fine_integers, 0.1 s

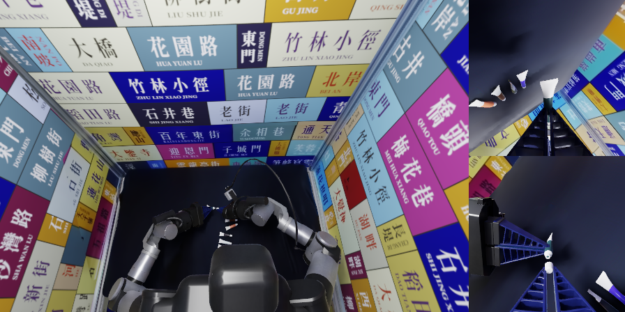R 416 66 123, 29 76 -58, 64 -61 -47, 10. L 429 112 99, 51 -63 -58, 81 13 57, 5. Camera 45 -12 1314, 49 -1 -87, -3 -100 -1
41618,6639,12339,-21967,-6621,-7193,1031,42917,11243,9897,16296,14681,-644,530

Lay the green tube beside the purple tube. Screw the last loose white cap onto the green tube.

41673,7143,12138,-22423,-6682,-7061,384,42934,11236,9930,16291,14690,-638,264
